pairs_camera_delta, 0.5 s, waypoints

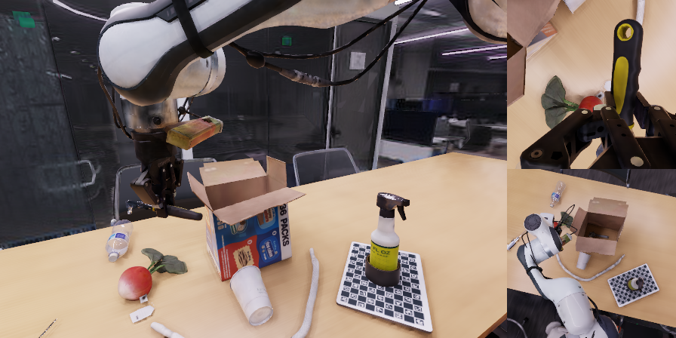R -177 80 500, 2 93 36, -25 35 -90, 25. Camera 512, -2 -95 -30

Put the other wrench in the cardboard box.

position x=+106 y=-113 z=+146 rotation rx=-1.9 ry=-33.9 rz=-11.0 grip=-25
